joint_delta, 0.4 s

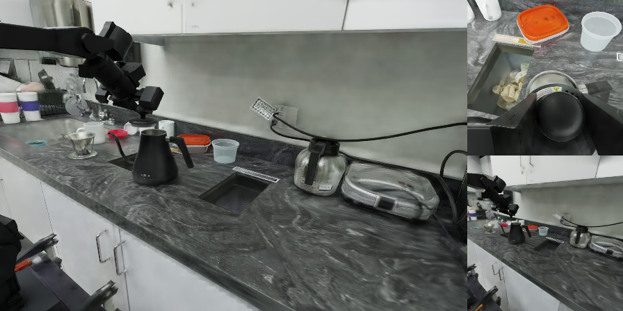R joints 12 85 88 -44 -1 0, 410 88 234, 74 17 -65, 21 -98 -1, 33. Camera -42 -482 357, 82 46 -34, 51 -86 7

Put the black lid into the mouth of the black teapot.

R503589539554502502487
